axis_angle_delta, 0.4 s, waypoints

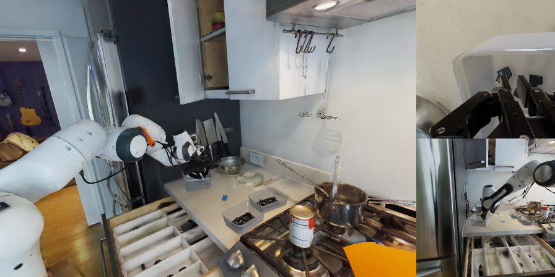R 838 171 43, 38 -7 -92, -59 75 -30, 16. Camera 6 -579 580, 75 62 -25, 62 -78 -9

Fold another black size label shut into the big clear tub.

position: -4.1 -0.4 6.9; rotation: 0.40 -0.91 0.11 0.2; gripper: 1.6
